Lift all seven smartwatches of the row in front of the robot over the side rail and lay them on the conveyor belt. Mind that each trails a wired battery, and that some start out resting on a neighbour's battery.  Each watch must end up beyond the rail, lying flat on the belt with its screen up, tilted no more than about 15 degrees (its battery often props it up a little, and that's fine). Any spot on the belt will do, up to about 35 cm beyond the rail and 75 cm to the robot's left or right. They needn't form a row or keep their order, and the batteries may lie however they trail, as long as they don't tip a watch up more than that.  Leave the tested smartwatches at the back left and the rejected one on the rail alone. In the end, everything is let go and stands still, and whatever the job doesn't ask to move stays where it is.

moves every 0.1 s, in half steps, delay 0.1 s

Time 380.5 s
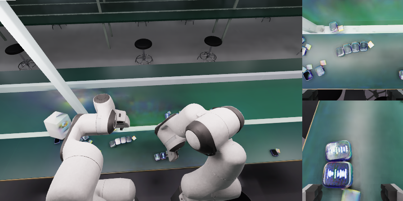C552 R532769349463592491486503599069e563620314 L451704355498600500600502507078e462620240

R514478466504498498500
R515478472506498497500
R514478478
R514478480
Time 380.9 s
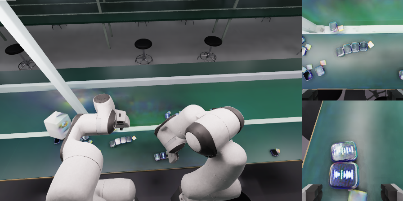C552 R532769347463592491486503599069e562619312 L451704355498600500600502507078e462620240

R514480480
R514480480
R512480485
R507480493
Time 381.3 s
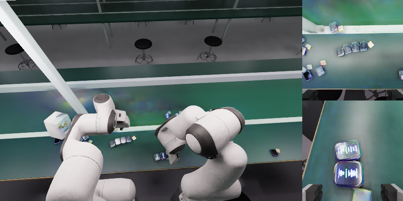C552 R533768345464593491486504599069e562618311 L451704355498600500600502507078e462620240

R502482504
R497488506
R495494507
R496500502
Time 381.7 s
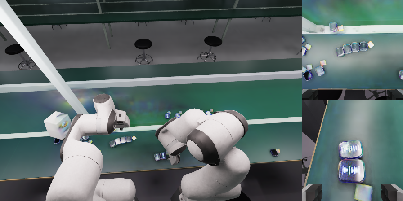C552 R534766344464593494485501599069e562617306 L451704355498600500600502507078e462620240

R498504500
R498506500
R498506500
R500506502
R500506502
R500506502
R500506502
R500506502
R500506502
R500506502
R500506502
